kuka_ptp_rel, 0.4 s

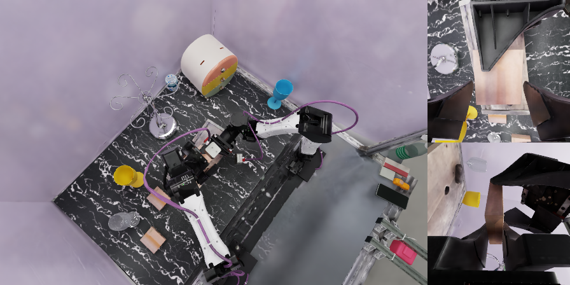R joints 27 102 53 48 -61 -102, 356 28 235, 2 100 -2, -19 3 98, 21. L joints -25 106 112 -70 33 65, 349 66 241, 9 -65 -75, -98 8 -18, 88. Camera 207 161 1056, 16 -23 -96, -79 -62 1

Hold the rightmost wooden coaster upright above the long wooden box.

R: PTP_REL {A1 -0.08, A2 0.08, A3 -0.03, A4 0.15, A5 -0.09, A6 0.00}
R: GRIP(0.0)
L: PTP_REL {A1 0.00, A2 0.00, A3 0.00, A4 0.05, A5 0.00, A6 0.00}
L: GRIP(90.9)
